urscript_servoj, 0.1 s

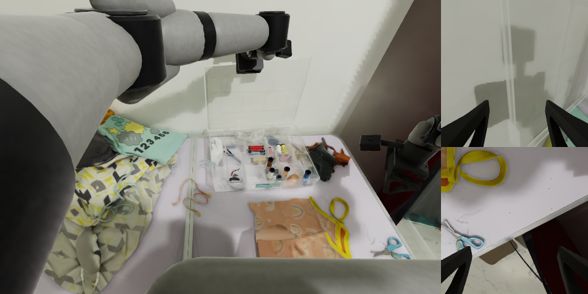R joints -41 85 -51 -116 12 44 -55, 409 -388 140, 0 1 -100, 87 -49 0, 83. L joints -79 4 -70 -64 4 57 -29, 696 -6 318, 71 8 -70, -70 -8 -71, 54. Torso joints 587. Base. Camera 65 61 607, 70 0 -72, 1 -100 1
servoj([-0.7091, 1.4872, -0.8919, -2.0197, 0.2037, 0.7698, -0.9607]) # right
rq_move(19) # right
servoj([-1.3784, 0.0629, -1.2138, -1.1195, 0.0699, 0.9876, -0.5123]) # left
rq_move(101) # left
set_torso([0.587])
set_base([0.000, 0.000, 0.0000])

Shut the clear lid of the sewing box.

rq_move(16) # right
servoj([-1.3488, 0.0040, -1.1910, -0.9957, 0.0154, 0.9274, -0.5321]) # left
rq_move(98) # left
set_base([0.000, 0.000, -0.0003])
